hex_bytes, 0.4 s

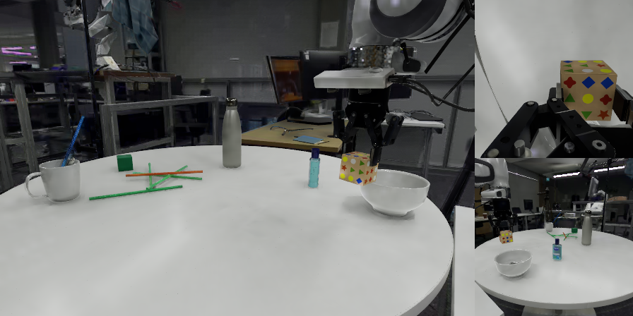R 253 150 587, -2 100 -1, -62 0 78, 55. Camera 302, 0 24 97, 100 0 0

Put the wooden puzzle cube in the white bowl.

5E08077298167FE7F6D5A
